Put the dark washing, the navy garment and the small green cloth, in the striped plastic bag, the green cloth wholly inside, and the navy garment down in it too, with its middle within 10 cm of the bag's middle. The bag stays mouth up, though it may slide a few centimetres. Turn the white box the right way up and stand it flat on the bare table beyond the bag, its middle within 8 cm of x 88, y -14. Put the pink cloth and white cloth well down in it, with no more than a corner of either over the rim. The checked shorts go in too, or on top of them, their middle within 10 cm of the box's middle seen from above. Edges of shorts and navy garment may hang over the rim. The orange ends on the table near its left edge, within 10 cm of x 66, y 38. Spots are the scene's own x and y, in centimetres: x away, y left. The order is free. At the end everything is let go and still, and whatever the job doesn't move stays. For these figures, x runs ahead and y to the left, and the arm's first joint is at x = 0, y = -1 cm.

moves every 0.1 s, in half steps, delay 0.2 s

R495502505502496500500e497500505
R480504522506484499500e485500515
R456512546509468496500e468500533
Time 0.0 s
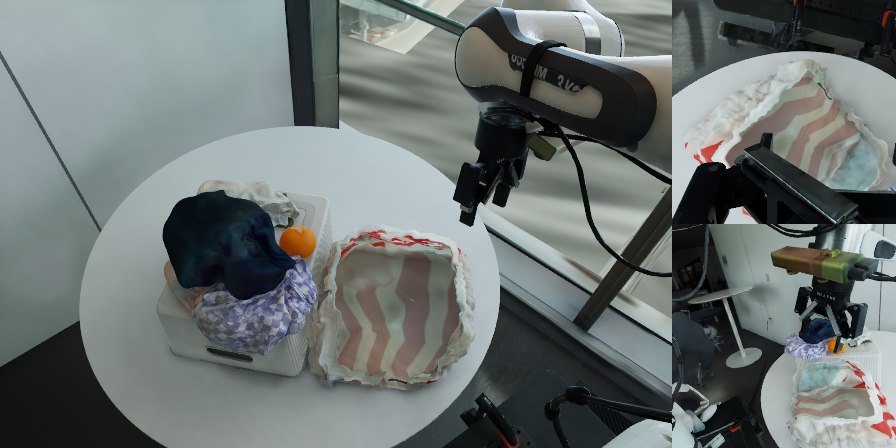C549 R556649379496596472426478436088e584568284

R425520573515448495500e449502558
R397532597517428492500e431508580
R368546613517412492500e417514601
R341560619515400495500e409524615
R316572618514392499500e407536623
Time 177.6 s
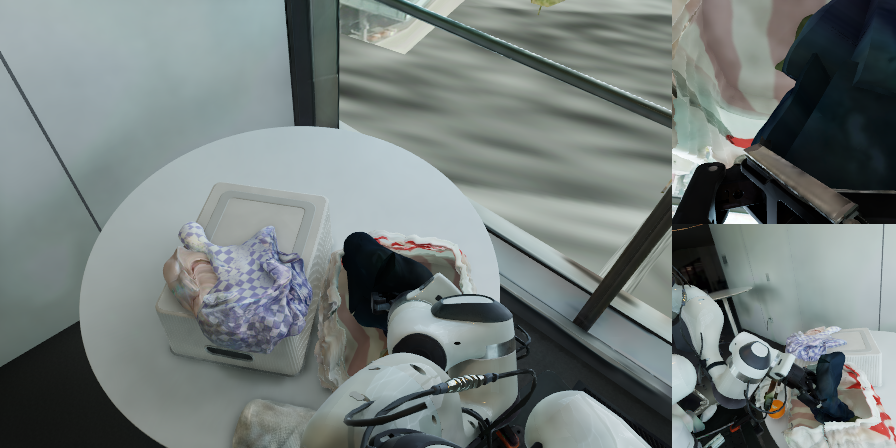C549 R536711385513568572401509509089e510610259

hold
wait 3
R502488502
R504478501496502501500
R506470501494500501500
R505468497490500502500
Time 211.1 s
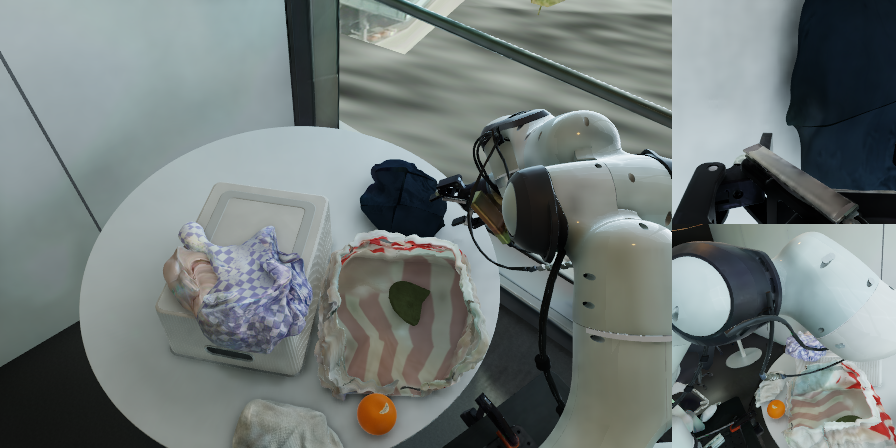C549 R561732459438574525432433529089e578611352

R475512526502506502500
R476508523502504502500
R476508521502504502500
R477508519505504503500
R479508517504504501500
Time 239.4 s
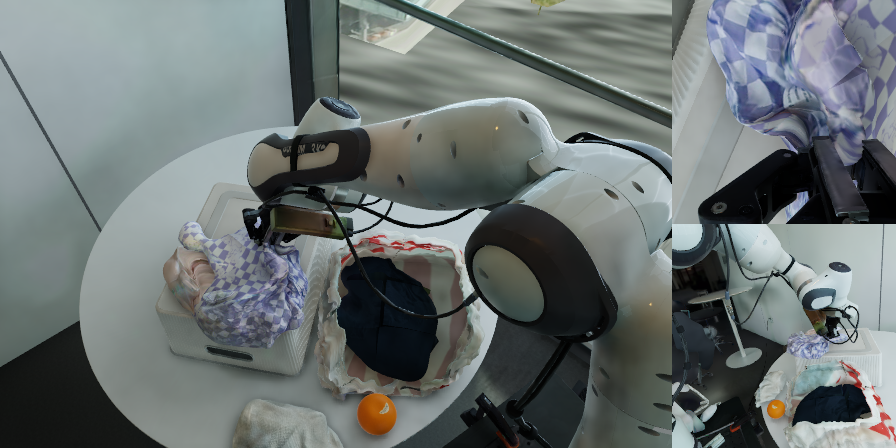C549 R460691399457590490413456477018e552582318

R523348485499508494490
R523336491496508493490
R531328510498516490490
R539326529498522490490
R548372553498530488490
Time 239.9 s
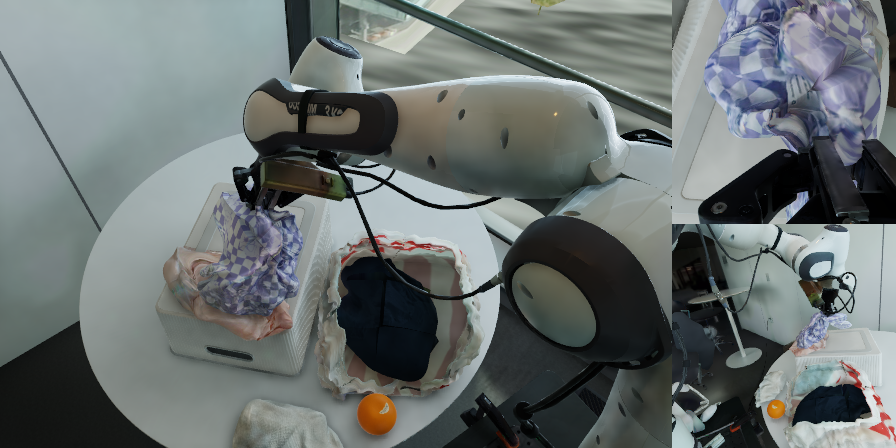C549 R461662399458590492412457480018e557577311

R553416569498534488490
R555456578498538488490
R542478557498528490490
R539488561498528490490
R541490569498530492490
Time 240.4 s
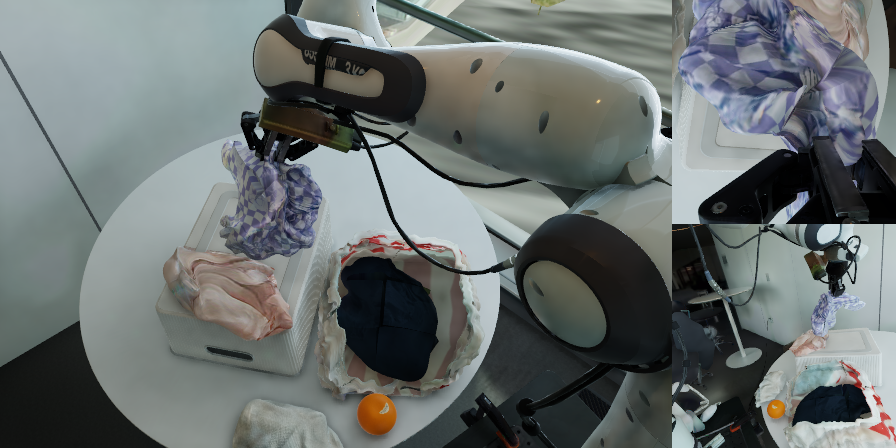C549 R467648410461592499408461495018e559576310

R546488582500536492490
R538484566501528494490
R537484572503530495490
R538484576503532495490
R543484587503538495490
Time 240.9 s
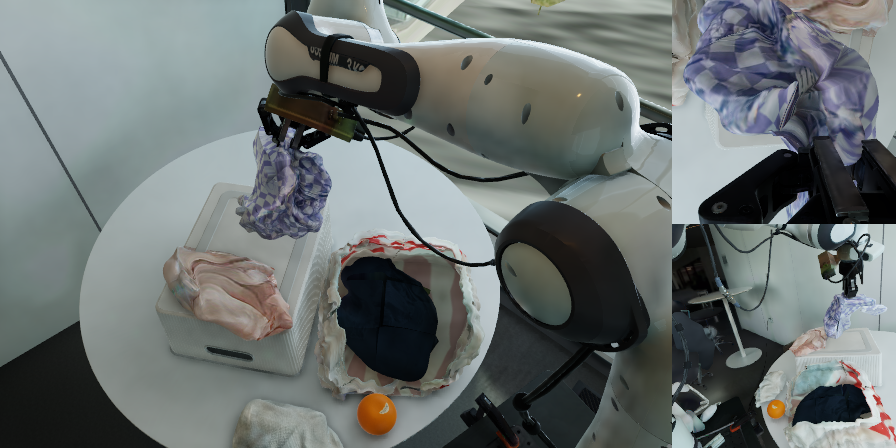C549 R473650422465593504407465511018e557579315

R537482570503530495490
R538484574504530497490
R539486580504532497490
R545486589505538497490
R537484572504530497490
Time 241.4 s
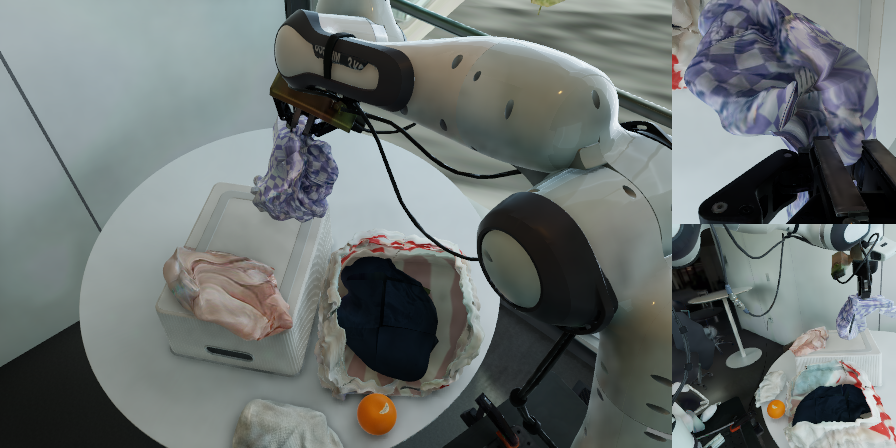C549 R479652434468594511410466526017e556582320

R538484574505530497490
R539484580505532497490
R543486589505538497490
R535482572504530497490
R536490576505530497490
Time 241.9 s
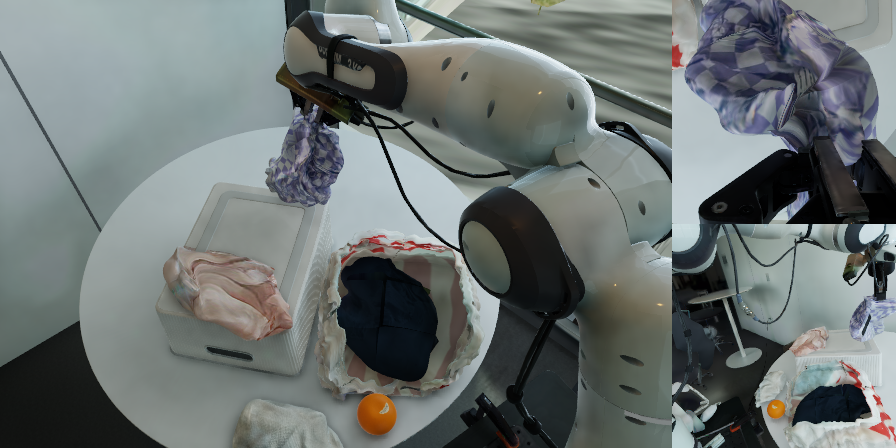C549 R486655449473594519416467543017e553587326

R537494580506532499490
R543498589508536500490
R538494574508530500490
R538500576508530500490
R539506578511532502490
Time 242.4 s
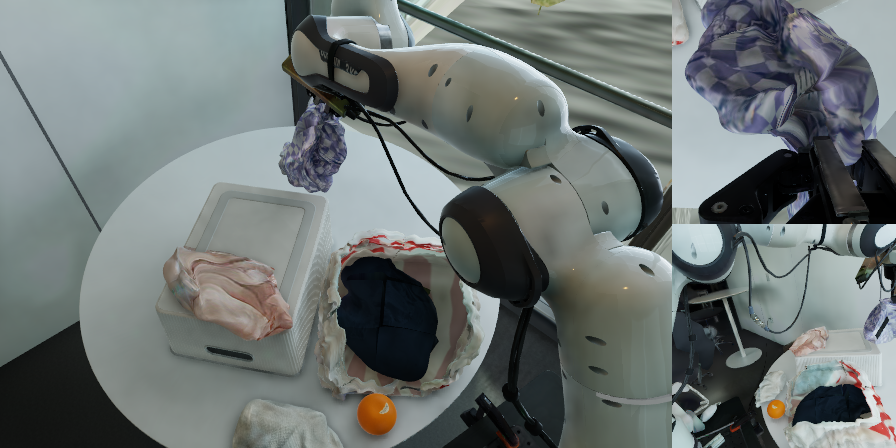C549 R491658461477594525423467555017e551593332

R542510583513534503490
R537504570511528504490
R537512568511528506490
R537516570514528507490
R538524574516530509490
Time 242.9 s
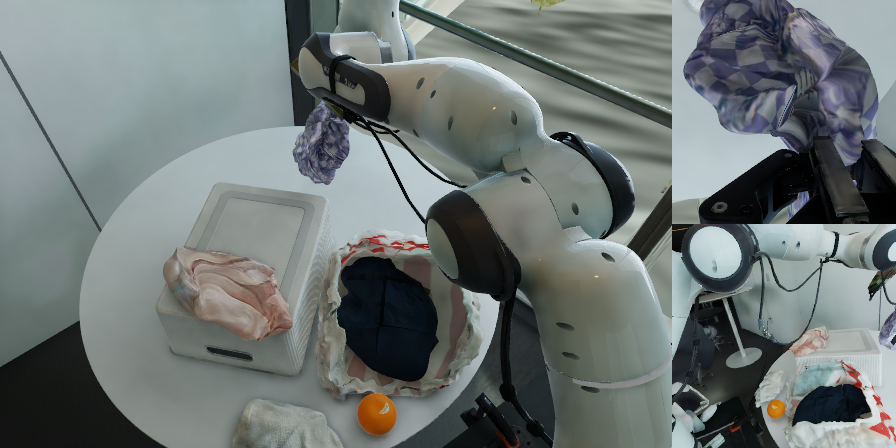C549 R496665473481592533433463564017e550599338

R533514561514524507490
R531520561514524509490
R531520563515526511490
R533526571515528513490
R529516559513524512490
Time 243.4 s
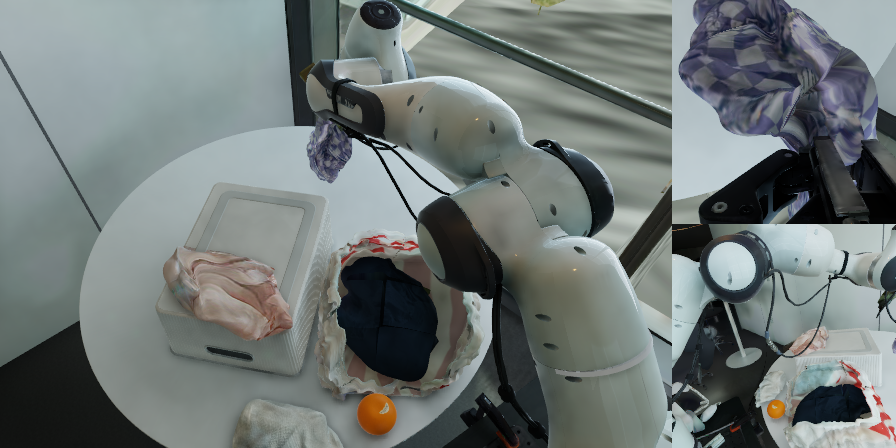C549 R501675484484589543443456569017e548606342

R529520561513524512490
R529524563515524513490
R533528569517526515490
R527518560513522512490
R530526555510520510490
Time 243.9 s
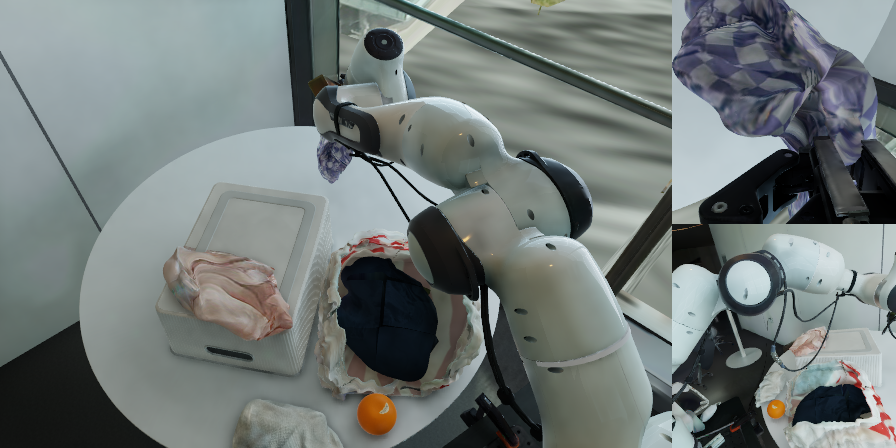C549 R507686494486584553455447572017e547615347

R531530553508520511490e514558530
R535538552508522511490
R532526545508518509490
R532534536504516507490
R534538528501514506490
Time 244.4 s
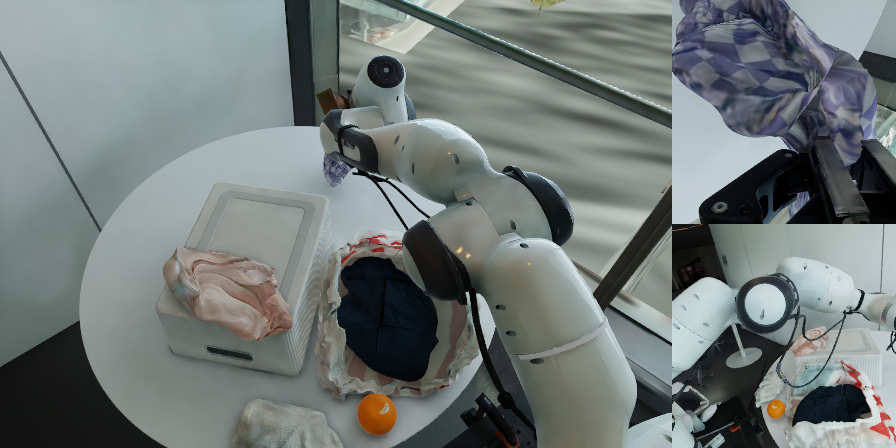C549 R511697500489581557464443574017e547625351

R537546523499514504490
R533530520499512504490
R533534512496510503490
R534538505492508502490
R536548499488506500490
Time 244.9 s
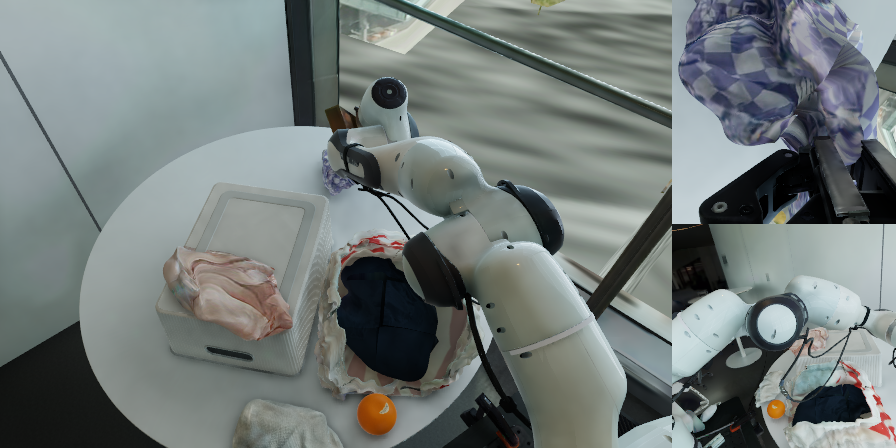C549 R516711502492582556469445577017e548634354

R532534497490506500490
R530534496488506500490
R527530494488504500490
R525528495488504502490
R526522497490504502490
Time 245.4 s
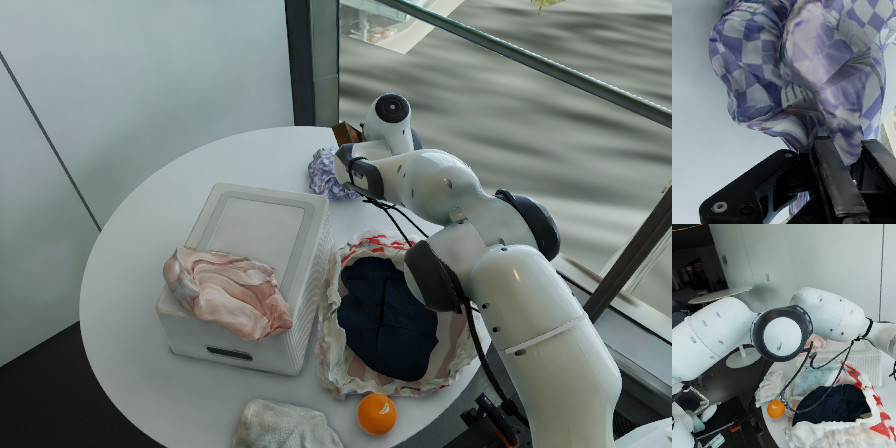C549 R521724500495586551469450581017e549640356

R522512499492504502490
R518506500492504502490
R515498501495504503490
R513494503495502503490
R513492503496502503490
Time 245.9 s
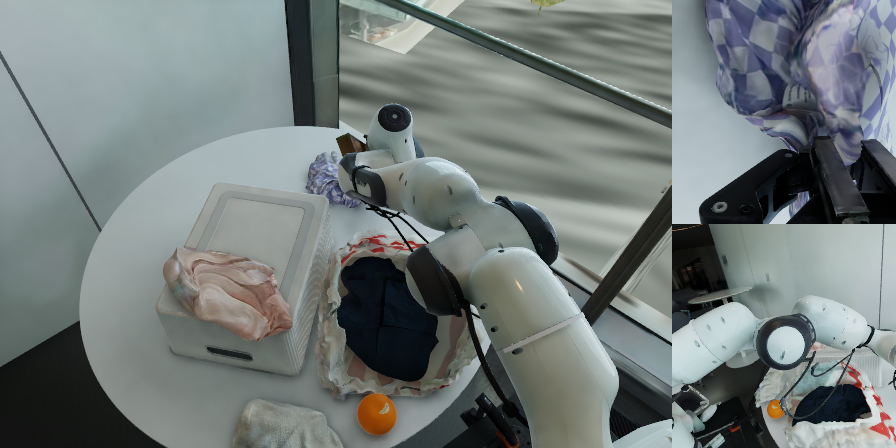C549 R524732498496588547469454583017e550644356

R513492503
R513492503
R513492505497502505490
R511486506497502505532
R510480508499502504532
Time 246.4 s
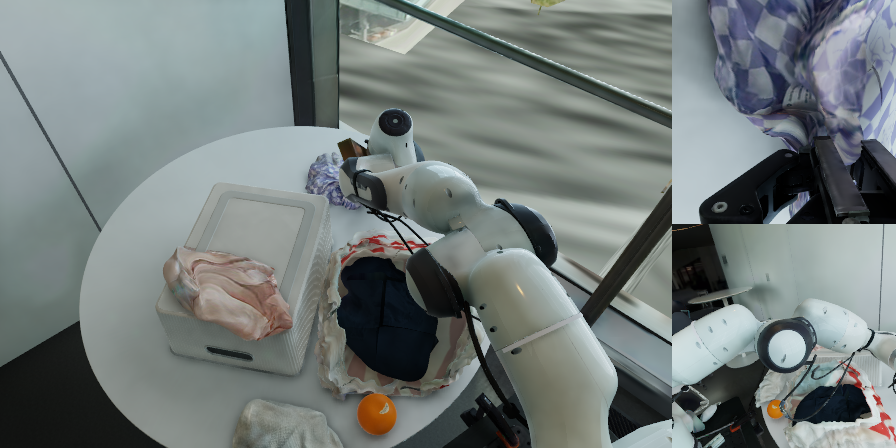C549 R525736497497589546469455584017e551645357

R508476509499502504531
R506474509499502504522
R506474509499502504513
R506474509
R507478507
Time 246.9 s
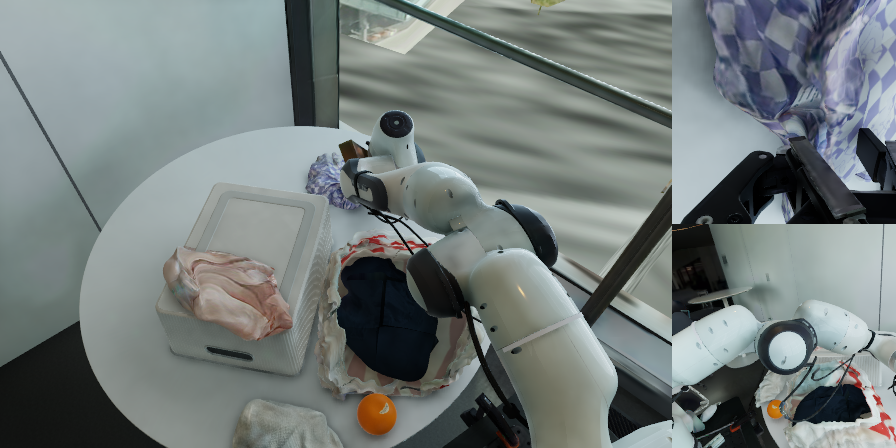C549 R526737496496589546470456584046e551646357

R507484503
R504490497
R501494494
R499496494
R499498494
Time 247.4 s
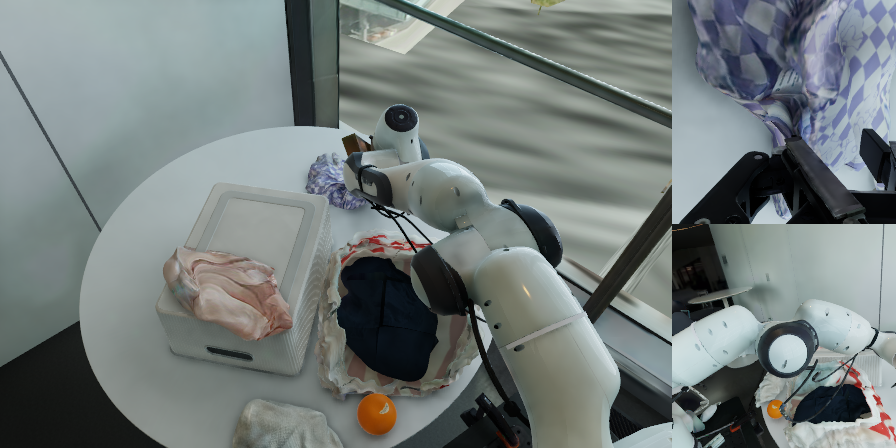C549 R527734498495589546471455584048e553646357

R501500494
R501502496
R501502496
R501502496
R501502496
hold
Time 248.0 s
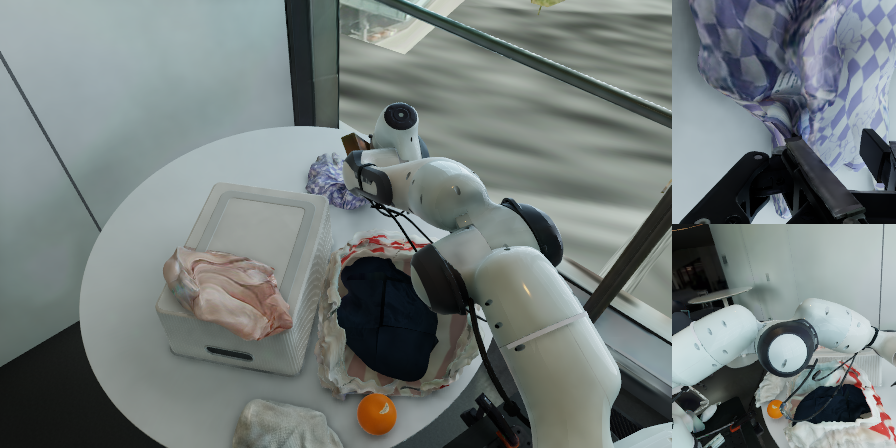C549 R527734498495589545471455585048e553645357

hold
hold
hold
hold
hold
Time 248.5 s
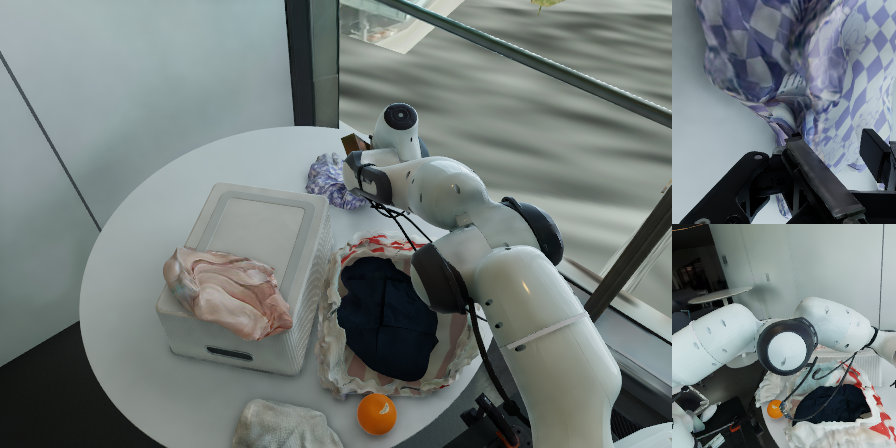C549 R527734497495589545471456585048e553644357

R501500504
R501500504
R501500504
R501498504
R501500504
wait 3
R502472502
R500442502
R486408482497488496505
R471384459493476493505
R455390432485464489511
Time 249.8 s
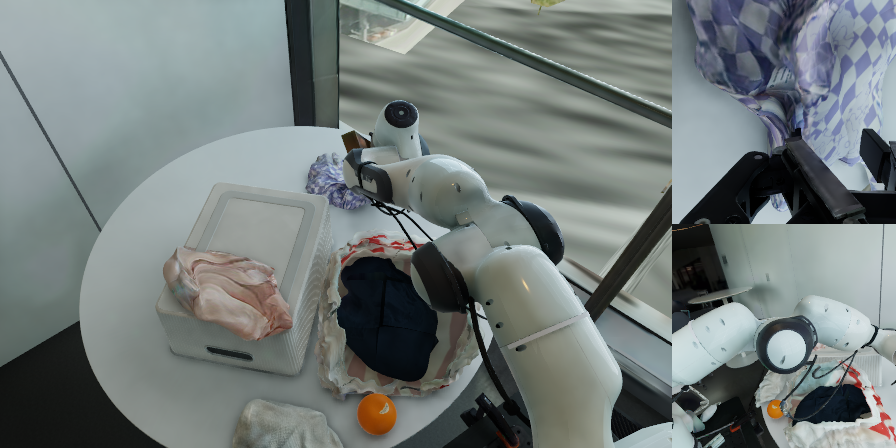C549 R527730498495588546471454584048e552642357

R444404407479456488507
R437424395475450487512
R439438392475448487507
R444448395477448486511
R447452401479450486507
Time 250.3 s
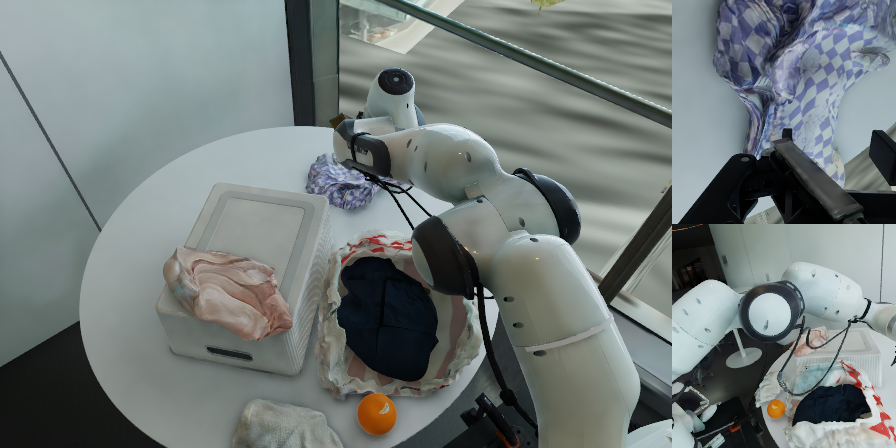C549 R518711491492591541449461577064e550625352

R463466422483462489505
R464466424484462491506
R462464424484460491505
R471472437486466493500
R464466434486464493504
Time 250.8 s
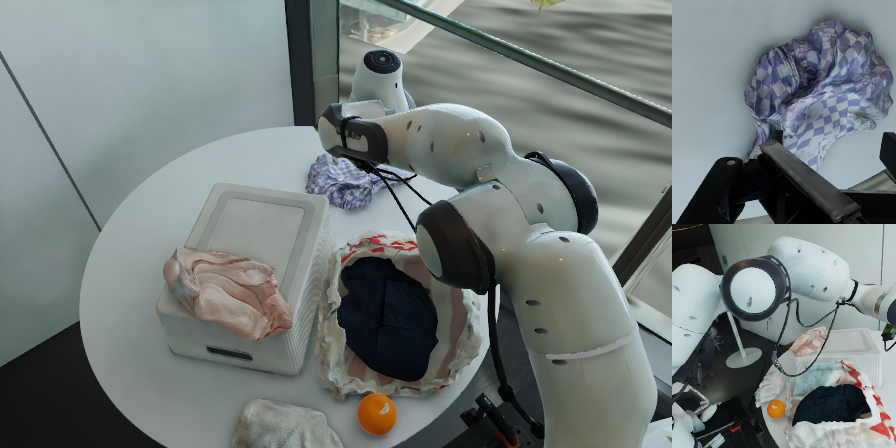C549 R508703478489595529427472563076e550613347

R461464428486458493505
R469470441489466494500
R464468436487464495500
R461468430487458495500
R470474443489466494500
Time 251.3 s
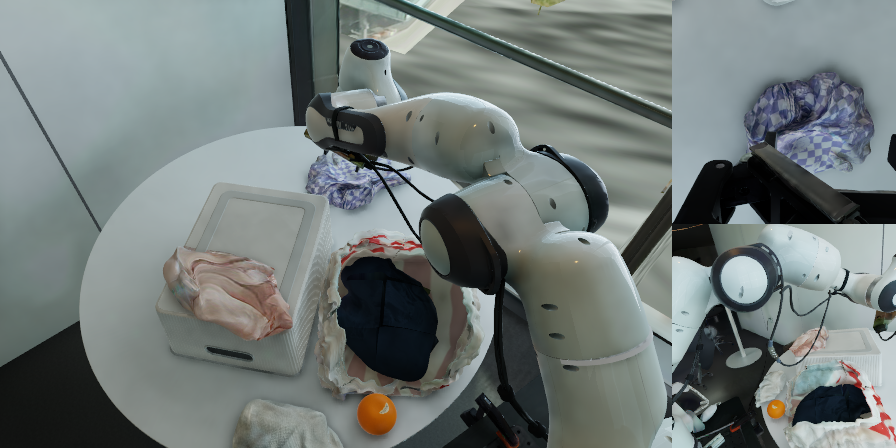C549 R500698468488597521414479546083e550608344

R465474438489462496505
R462472432487458497505
R456472423485452499500
R451470420485448499500
R450470418486446501500
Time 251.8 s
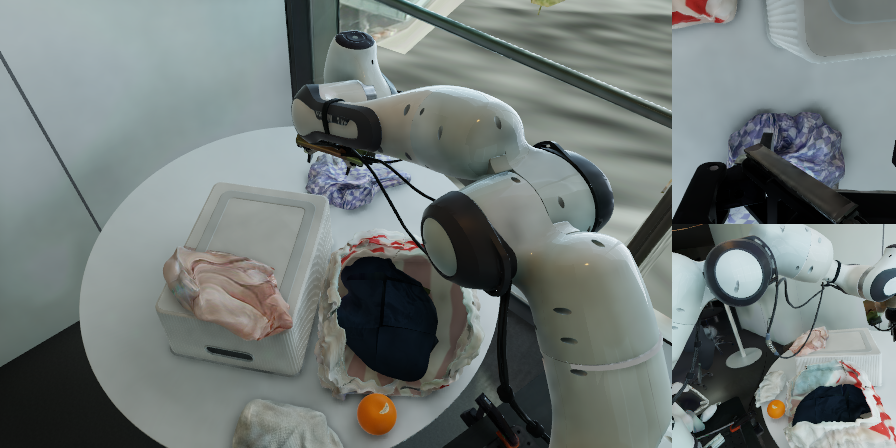C549 R492694457486598511404484524088e549605342

R451472420486446501500
R451474422486446503500
R452474424487446505500
R452474426487446505500
R452474428487446507500
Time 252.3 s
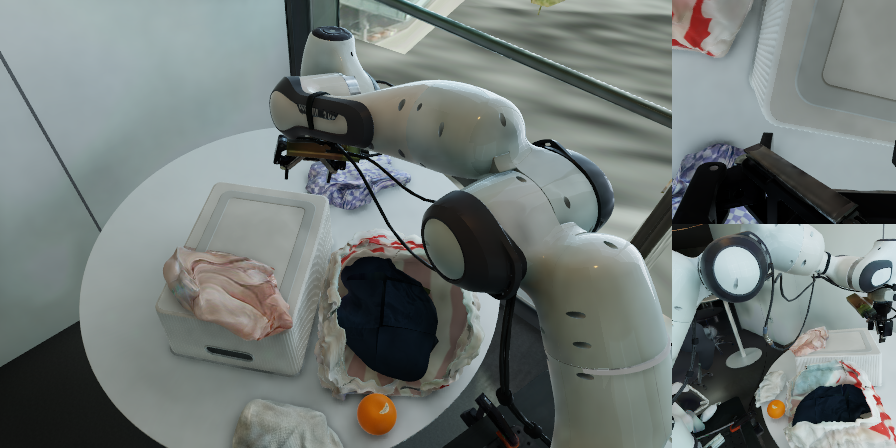C549 R480690442484599498402484492088e548602339

R451472431488446509500
R449470433488448511500
R447470433488448513500
R448468435489448515500
R446468436487448517500
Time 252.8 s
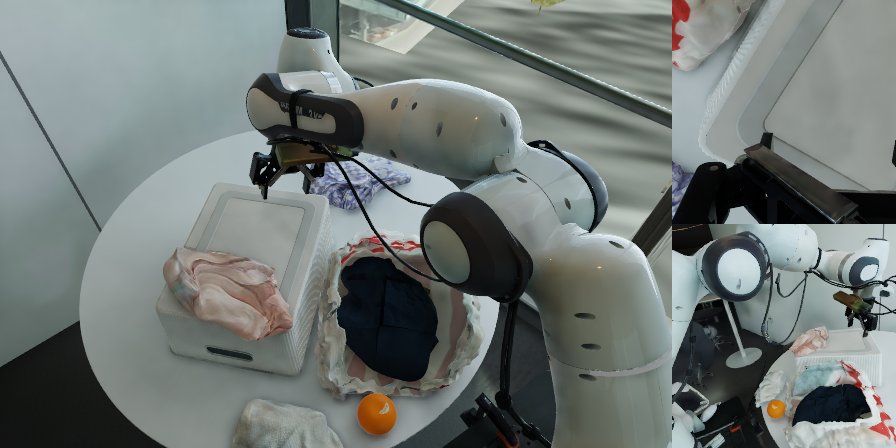C549 R470688427484598486410480461088e547601338

R446468436488448519500
R444470436486450521500
R442472438484450522500
R457478462487466517500
R459482470487470517500
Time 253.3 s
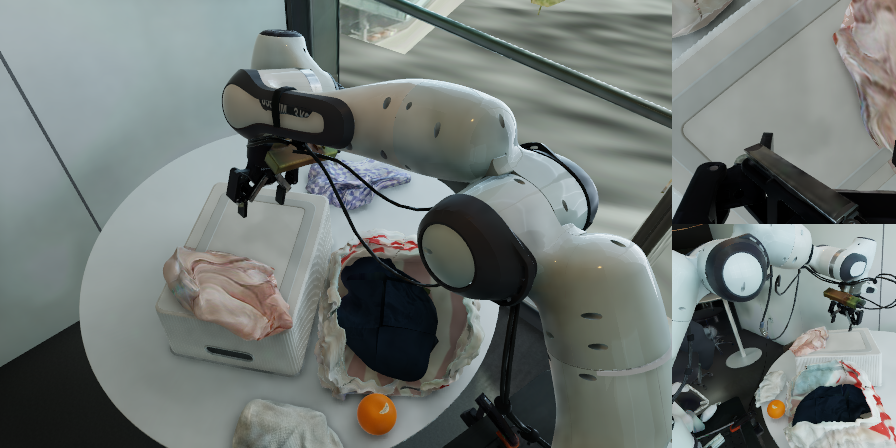C549 R459684412484595475430471435088e546601337

R462484475489472517500
R462486475489472517500
R468486482491480514500
R471486488491482514500
R474488491490484512500
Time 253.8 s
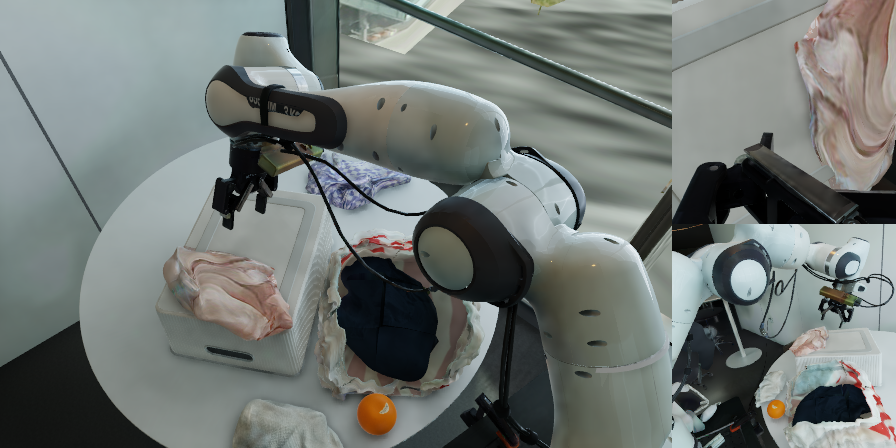C549 R453681403484593467449463422088e544603337

R474488491490486512500
R474488495492488512500
R476490495492490510500
R478490494492490510500
R478488494492490510500
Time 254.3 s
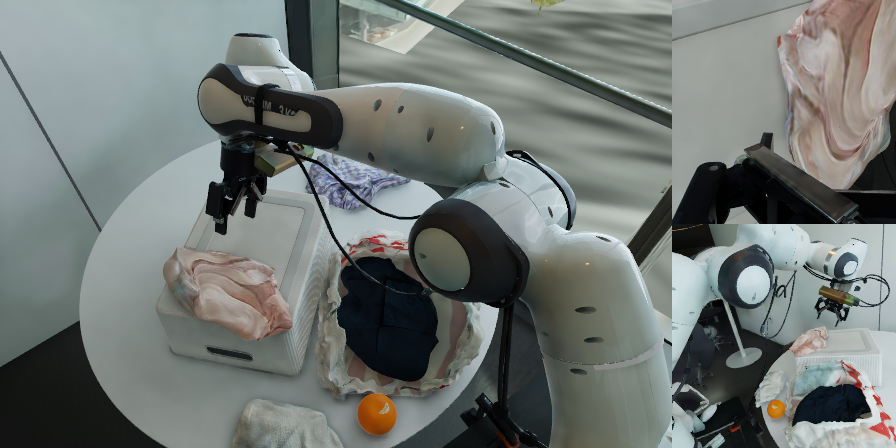C549 R450680400484592463458460419088e543604338

R479490498494492509500
R484490503493496507500
R487492507495500507500
R490492510495500505500
R492492510495500505500
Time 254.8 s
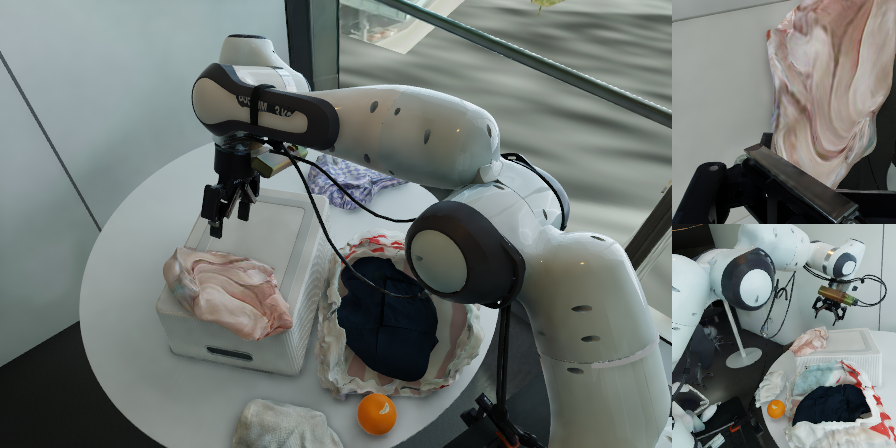C549 R448680397484591461462458417088e542606338

R492492510495502505500
R492494510495502505500
R494494509
R497496507
R499496504
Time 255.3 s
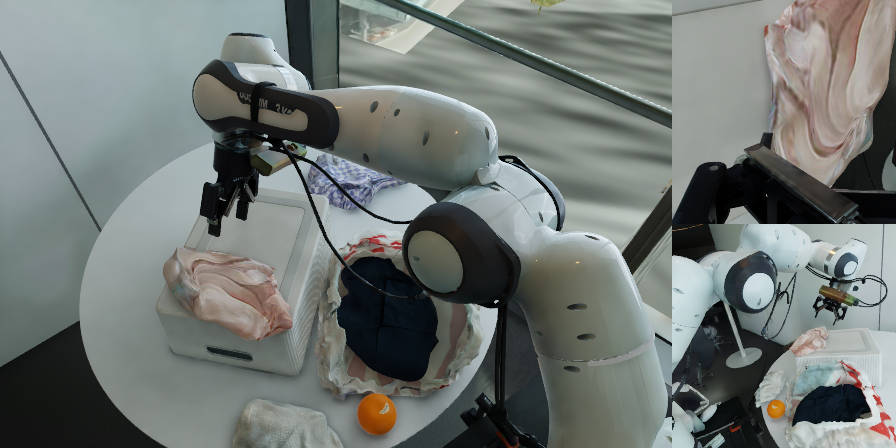C549 R447679398482590460463456418088e541607339

hold
hold
hold
hold
hold
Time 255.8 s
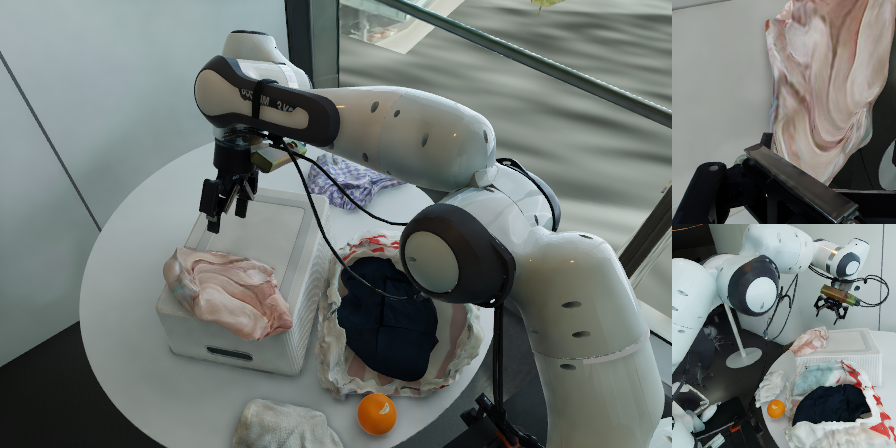C549 R446679399481589459463455419088e541608340

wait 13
R499520494
R496544489
R491568486502498500500
R487578484
R488564490
R487556495
R487550499
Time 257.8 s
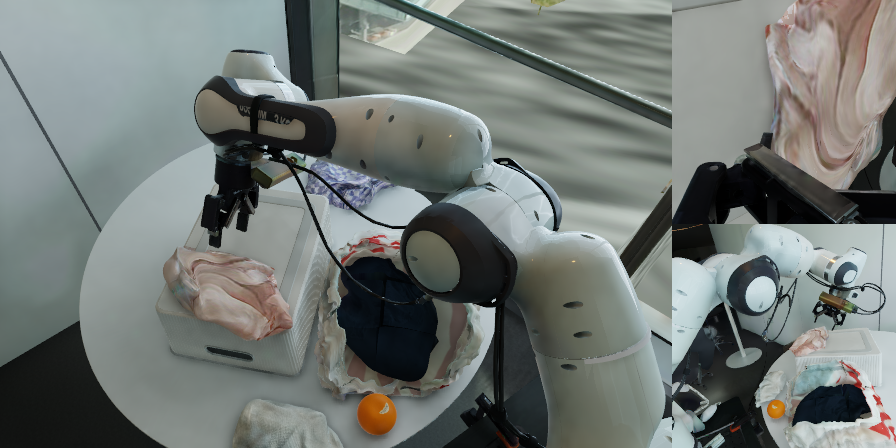C549 R446687396483589458463454419088e541608340

R486546501
R486544501
R486538503
R487534505
R485532505
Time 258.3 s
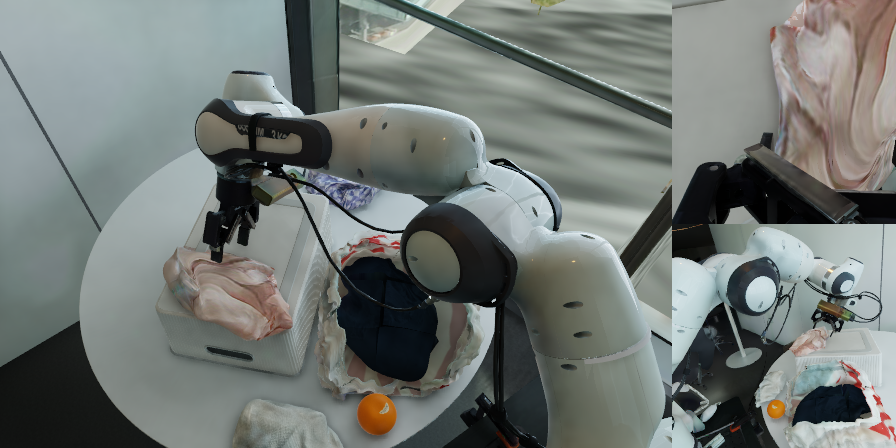C549 R446694394483589458463455419088e541608340

R485532507
R485532507
R483530508
R484524510503498504460
R484518511503498504460
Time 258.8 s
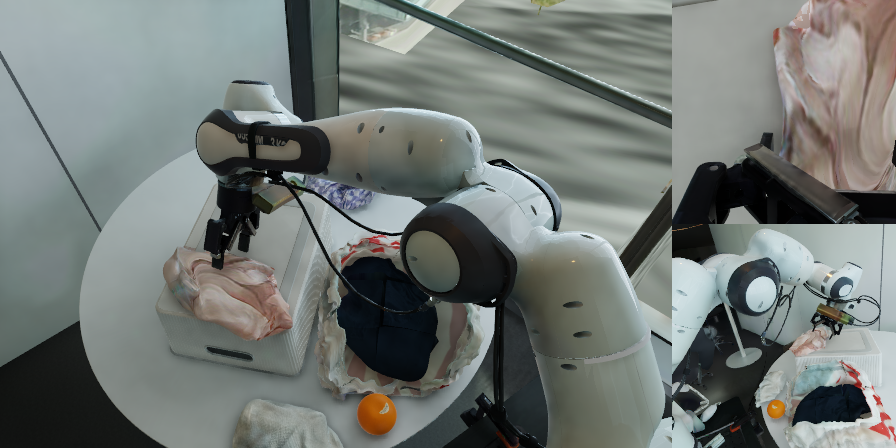C549 R446698393483589458463455419088e541608340

R484516511505498503460
R484514511505500503460
R484512511505500503460
R488512509503500504460
R489510506502498502460
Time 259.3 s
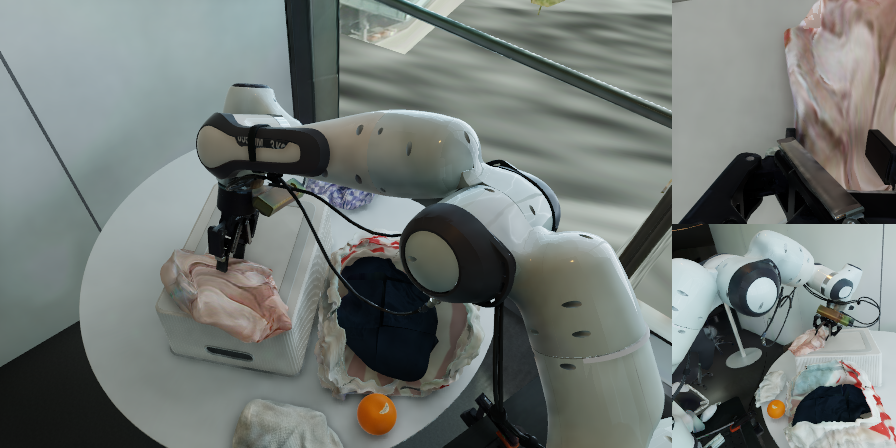C549 R445699393482589458463455419051e541609340

R493506506502498500463
R495502505500500500472
R497502505500500500476
R501502506500500500476
R503500504500500498476
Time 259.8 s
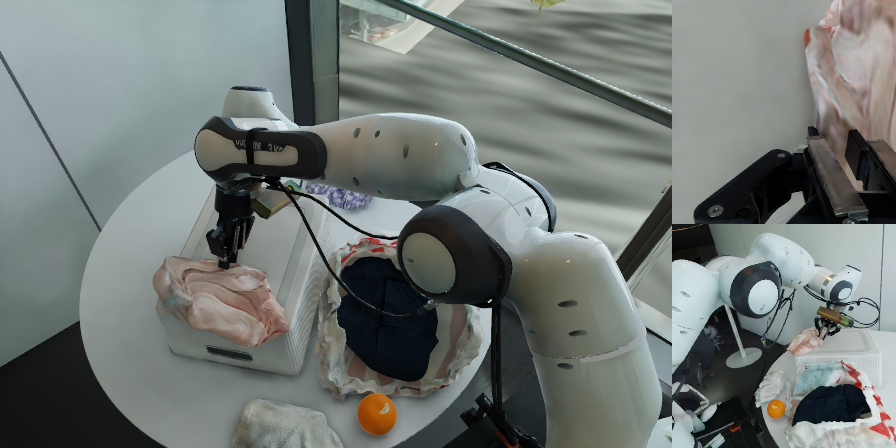C549 R444700393481589459464455418024e540610340

R503500504
R504500501
R506500501
R506500499
R506500499
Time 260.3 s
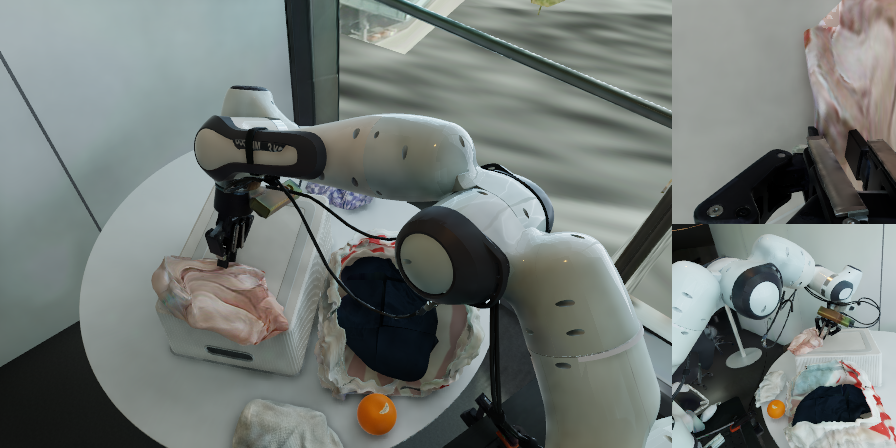C549 R443701394481589459464455418024e540611341

R506500499
R504500499
hold
hold
hold
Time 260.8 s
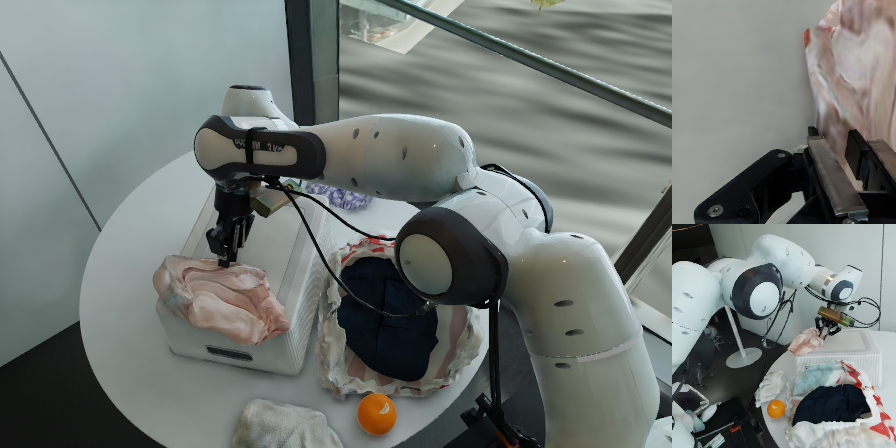C549 R444701394482589459464455418024e540611341

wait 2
R500472498
R500442498
R500398498
R500360498502502502490
R513336503504510499490
R526328509504516499490
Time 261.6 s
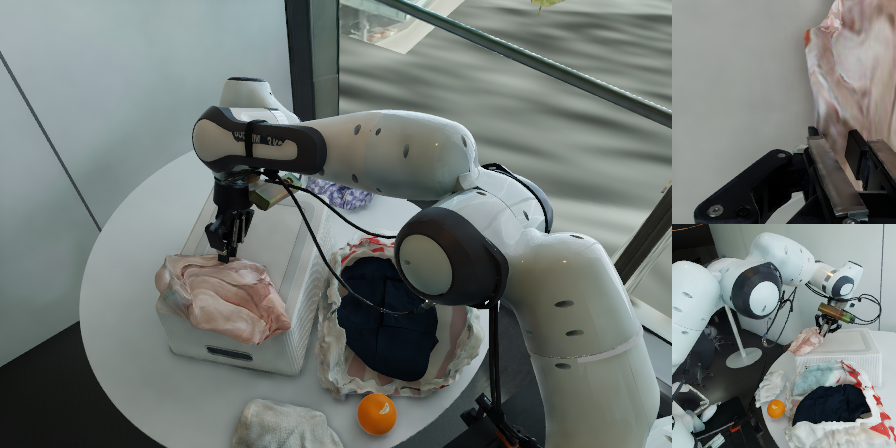C549 R444695394483589458464455418024e540610340

R549360519504524497490
R567398529504530497490
R576430533503534495490
R584460532501536496490
R584474530501538496490
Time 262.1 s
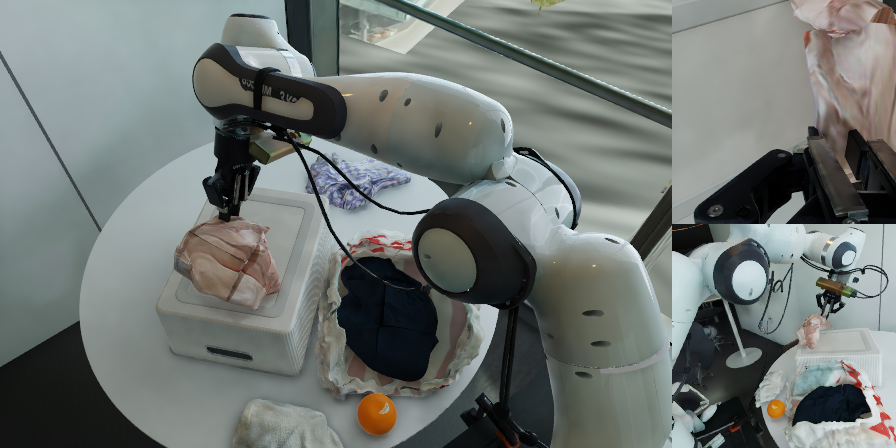C549 R452670401481592466452461421024e545601336

R577482527502536498490
R577486527504538499490
R577486529506540501490
R575486525506538501490
R577486525504540501490
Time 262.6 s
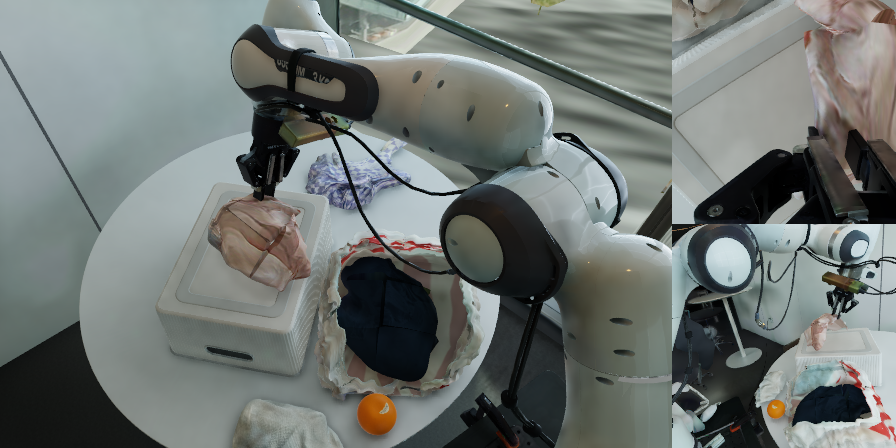C549 R465668410480594471436466431024e551595334

R579486527504540501490
R575486525505538503490
R575488527505540503490
R576488529505540505490
R573488526505540505490
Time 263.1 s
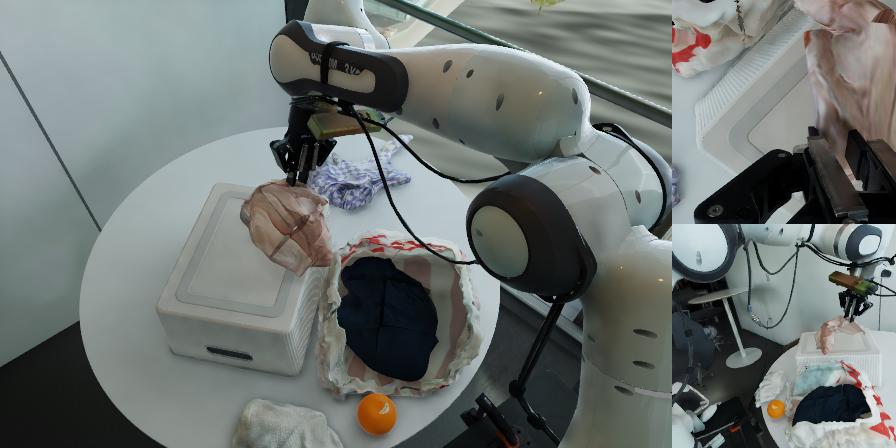C549 R480668419478595479421470446024e557589331

R573488528505540505490
R576488529506540507490
R571488526506538507490
R571488528506540507490
R574488530506540509490
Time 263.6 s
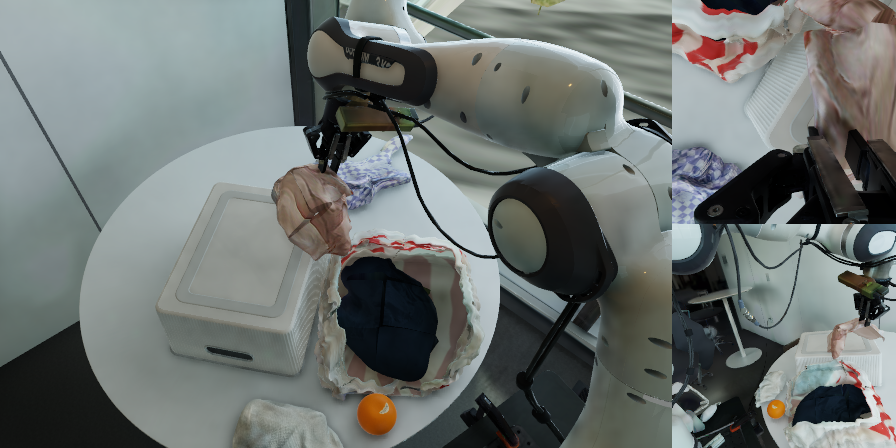C549 R495668428476596488410473465024e562586329

R569488529506540509490
R570494531506540509490
R572498530506540509490
R567502529506538509490
R568510531504538511490
